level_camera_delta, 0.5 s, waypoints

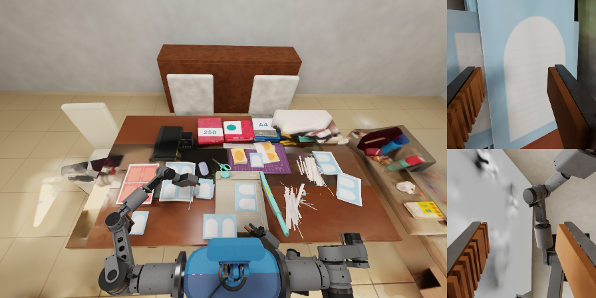R 159 995 293, -73 -37 57, -44 90 2, 33. L -147 1095 585, 58 80 16, 82 -57 -8, 31. Camera 1156, 2 78 63, 100 -3 0

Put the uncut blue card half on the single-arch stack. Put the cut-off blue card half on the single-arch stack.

R500500500500500500501 L472426479499499494501
